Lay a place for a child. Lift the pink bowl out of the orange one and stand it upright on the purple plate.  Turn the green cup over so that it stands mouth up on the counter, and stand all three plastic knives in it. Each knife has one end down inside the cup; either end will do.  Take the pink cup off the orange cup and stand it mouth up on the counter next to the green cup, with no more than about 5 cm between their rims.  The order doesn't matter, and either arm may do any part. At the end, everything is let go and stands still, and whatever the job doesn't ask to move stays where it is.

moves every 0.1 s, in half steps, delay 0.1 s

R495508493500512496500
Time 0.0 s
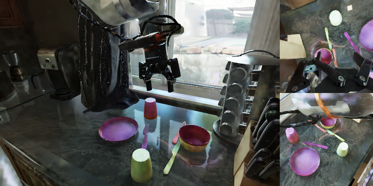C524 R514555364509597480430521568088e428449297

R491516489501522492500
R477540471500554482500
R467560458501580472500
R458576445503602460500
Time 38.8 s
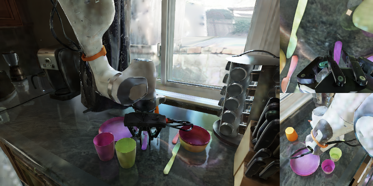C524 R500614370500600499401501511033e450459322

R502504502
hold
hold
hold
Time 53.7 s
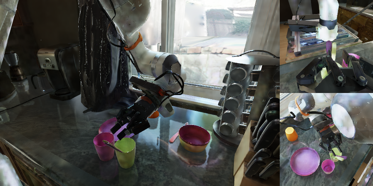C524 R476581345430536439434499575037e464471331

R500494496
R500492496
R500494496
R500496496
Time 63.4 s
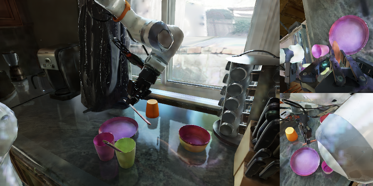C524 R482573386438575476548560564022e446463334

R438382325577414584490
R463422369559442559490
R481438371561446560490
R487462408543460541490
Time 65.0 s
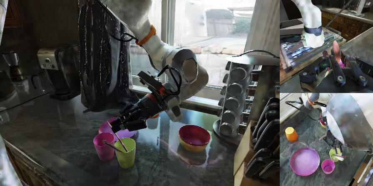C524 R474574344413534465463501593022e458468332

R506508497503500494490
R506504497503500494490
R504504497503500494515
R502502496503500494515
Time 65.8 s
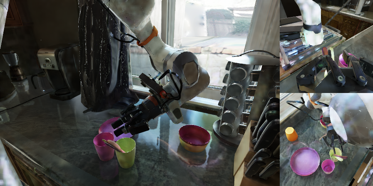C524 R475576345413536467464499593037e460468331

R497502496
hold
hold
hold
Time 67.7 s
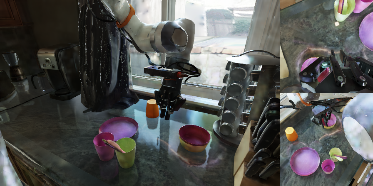C524 R522584371485595474433510573022e450460325

R577544547517460446500
R550550520508476467500
R536560500502486482500
R525562489497492492500
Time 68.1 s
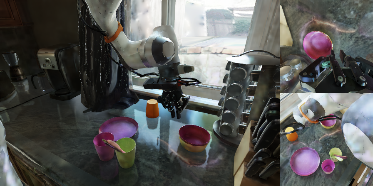C524 R534590380517597485425523562022e448460326

R522560486495496495500
R520548488494496497500
R518538488494498499500
R515528490
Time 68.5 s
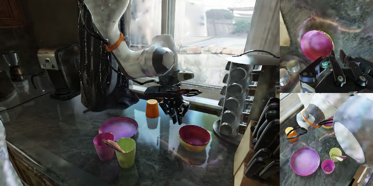C524 R535597379520597486424524560022e450462329

R513520490
R513516491
R515514492
R515514492
R515514492
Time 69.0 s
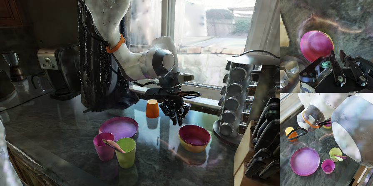C524 R535598379520597485424524560022e450463330

R513512493
R510510499
R508504503
R503500504
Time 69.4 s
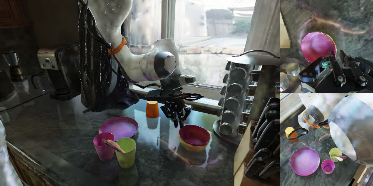C524 R537600378520597484425525561022e451464331

R502498504
R498498502
R496498500
R496498498
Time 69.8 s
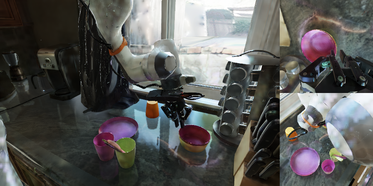C524 R538600378520597484424526559022e451464332

R496498498
R496498498
R496498498
R496498498
R496498500
R498508498
R500518496
R501520494
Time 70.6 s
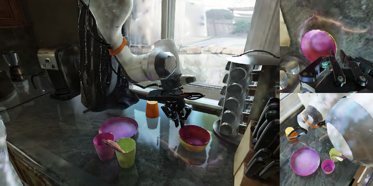C524 R538600378520597484424526559022e451464332

R503522494
R504516497
R506512499
R506508501
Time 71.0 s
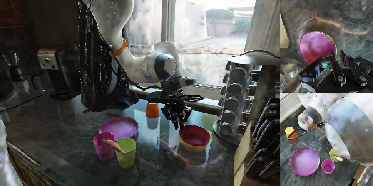C524 R537602377519597483424526559022e452465333

R506506503
R506506503
R506506503
R506506503502498498478
R504506500502500498478
R504504498502500498482
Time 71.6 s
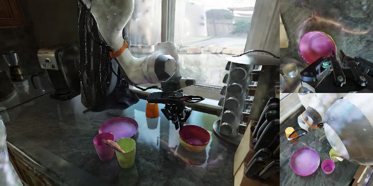C524 R537602378520597483424526559013e452465333

R502502498500500500492
hold
hold
hold
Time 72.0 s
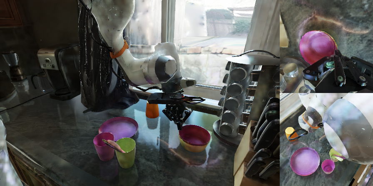C524 R538603378520597484424526559003e452465333

hold
R496490498
R493478495
R489448493
R487416490
R477394493502508500497
R466382496502518502497
R433398508508548503497
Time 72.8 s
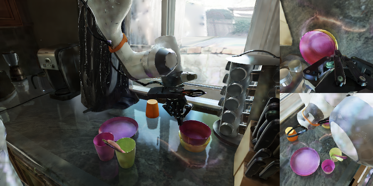C524 R538595378520597485424525561003e450463329

R403418523509578505497
R366446542513612508497
R342468556513634510497
R334488561507648509497
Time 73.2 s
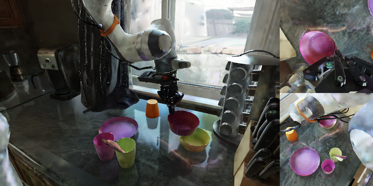C524 R526584383511598485452519586003e444458324

R332500561503656510497
R332516559495658509497
R336528559489660511497
R351540551483646510497
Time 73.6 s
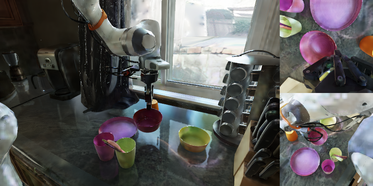C524 R503586394494599486524515596003e440457325

R368552545479630510497
R404564529481594508497
R435572518483566506497
R465564508488540503497
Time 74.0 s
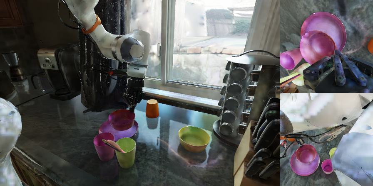C524 R484594401481597487573523565003e438460331

R485556508492524499497
R493538509496514498497
R495522511498510498497
R492508513498508498497
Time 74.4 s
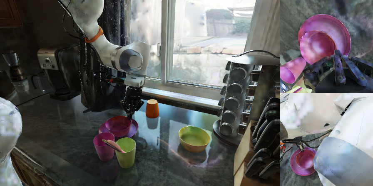C524 R482603400478597486579526556003e439463336

R492498513498506500497
R493498511498506500497
R493498511498506500497
R493498511498506500522
R493498511498506500522
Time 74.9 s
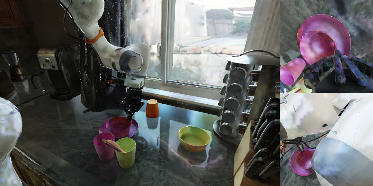C524 R482604400478597486579526555004e439463337

R493498509498506500519
R493498505498504500510
R496498502
hold
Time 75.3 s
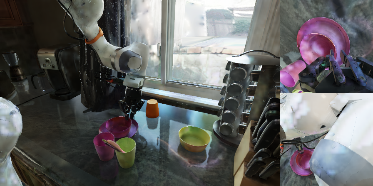C524 R481604402478597486581526553025e439464338

R500496498
R500496496
R500496496
R500498496
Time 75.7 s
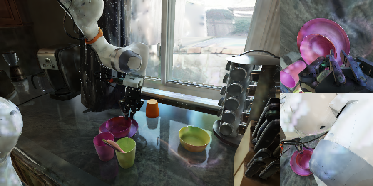C524 R481604402478597486581526553025e439464338

hold
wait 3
R502488500
R504478502
R508458503
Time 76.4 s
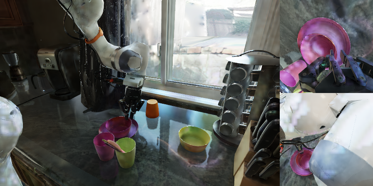C524 R481603402478596485581526553025e439464338

R510440501
R503424490
R497416475
R487398458
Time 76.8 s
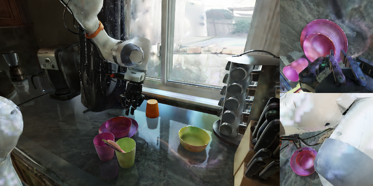C524 R482596403477596486580527553025e438462335

R479382443
R474382434500498496540
R472386432502500496540
R475414441502500496540
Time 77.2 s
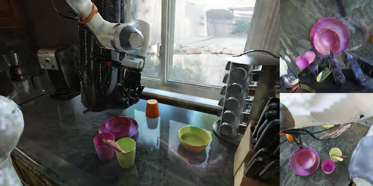C524 R481581398477596485580527553033e436456324

R478440451502500498540
R484470464500500498540
R489490475500498496531
R494500481498498496521
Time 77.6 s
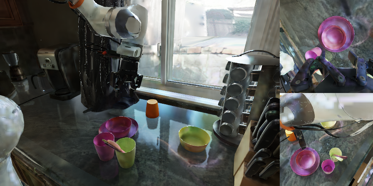C524 R478571394476596486580527553072e434452313

R498504484498498496512
R500502486
R499502488
R499500490
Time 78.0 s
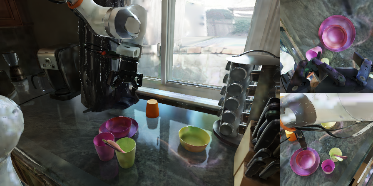C524 R478571392477596485580528553088e434452312

R499498494
hold
hold
R502502504
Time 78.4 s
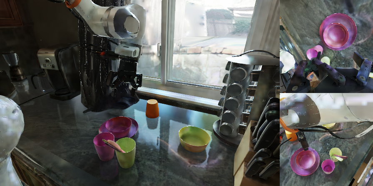C524 R478571391478596485580527553088e434452311

R501504506
R502504504
R502502504
hold
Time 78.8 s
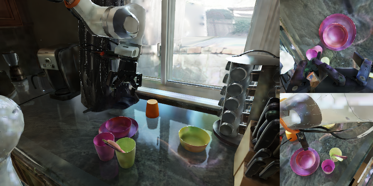C524 R478571391478597486580526554088e434451310

hold
hold
hold
hold
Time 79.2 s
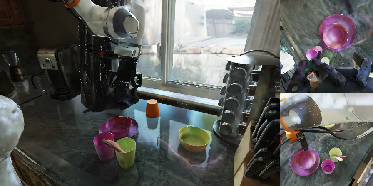C524 R478571391478597486580526554088e434451310

hold
hold
hold
hold
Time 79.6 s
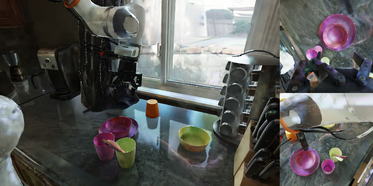C524 R478571391478597486580526554088e434451310

hold
hold
hold
hold
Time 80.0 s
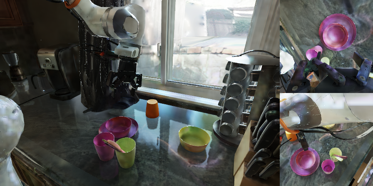C524 R478571391478597485580526554088e434451311

done
